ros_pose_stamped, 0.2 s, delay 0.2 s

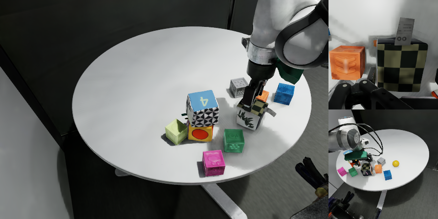R 507 114 92, -4 -1 -100, -47 88 1, 84. Camera 144 553 604, 66 -24 -71, -41 -91 -8
pose: {position: {x: 0.5074, y: 0.1144, z: 0.0925}, orientation: {x: 0.244, y: -0.970, z: 0.002, w: 0.020}}
gripper: {position: 0.0842}

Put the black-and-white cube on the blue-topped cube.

pose: {position: {x: 0.5089, y: 0.1140, z: 0.0905}, orientation: {x: 0.247, y: -0.969, z: -0.002, w: 0.023}}
